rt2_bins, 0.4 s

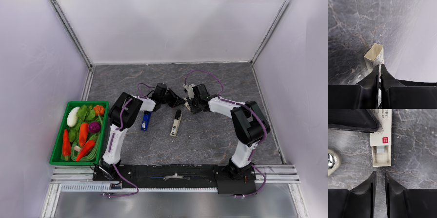R 362 -126 27, 47 28 -84, 53 -85 1, 12. L 422 -70 26, 44 -75 -49, 25 -42 87, 0. Camera -162 16 963, 49 3 -87, 0 -100 -3

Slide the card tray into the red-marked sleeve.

0 139 134 128 128 128 128 218 128 128 128 128 128 128 255
